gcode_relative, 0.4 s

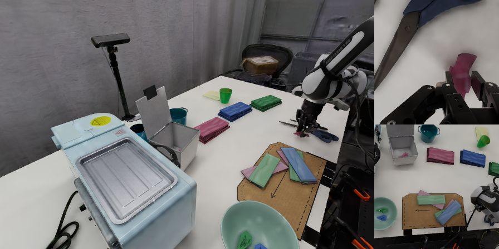R 399 -267 34, 0 -2 -100, -65 76 -2, 31. Camera 347 580 523, 55 -63 -55, -76 -65 0

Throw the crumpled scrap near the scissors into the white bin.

G91 G1 X58.4 Y85.0 Z58.6 A-0.3 B-1.6 C0.1 S0.4
